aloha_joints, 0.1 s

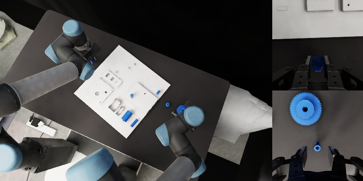R joints -215 -79 126 -137 -90 -18, 445 -401 58, 0 -1 -100, -29 -96 1, 36. L joints -198 -62 104 -131 -98 91, 592 168 47, -5 -13 -99, -95 33 0, 19. Camera 269 -231 1130, 22 9 -97, 39 -92 0
[-3.448, -1.090, 1.818, -2.293, -1.707, 1.596, 0.22, -3.752, -1.370, 2.195, -2.394, -1.577, -0.316, 0.42]

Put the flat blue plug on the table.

[-3.561, -1.119, 1.869, -2.306, -1.431, 1.481, 0.00, -3.752, -1.370, 2.195, -2.394, -1.577, -0.316, 0.43]
